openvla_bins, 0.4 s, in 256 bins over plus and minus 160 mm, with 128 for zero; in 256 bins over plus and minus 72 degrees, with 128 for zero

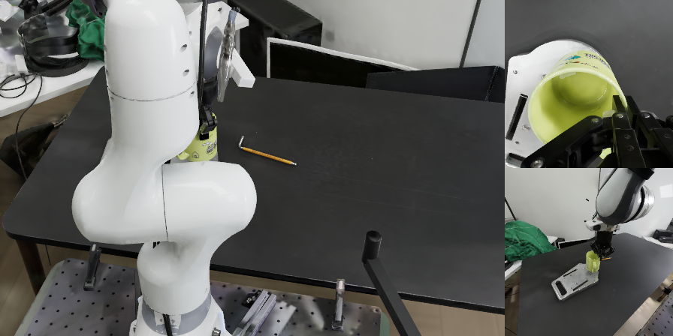R -110 -77 1427, -2 72 69, 37 65 -67, 6. Camera 1045, 0 -74 -68

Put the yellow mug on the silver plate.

110 133 145 128 106 109 0
